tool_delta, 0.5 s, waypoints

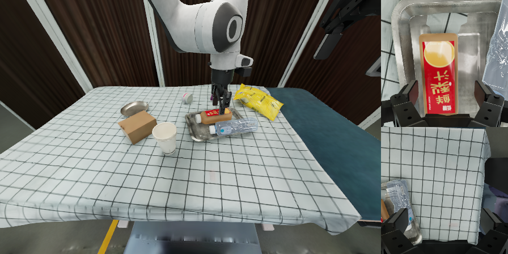R 241 56 209, 0 100 -2, -3 -2 -100, 85. L 110 281 427, 2 100 -5, 18 -5 -98, 68. Camera 357, -1 67 74, 100 2 0

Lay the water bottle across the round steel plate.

L542560472456507519499
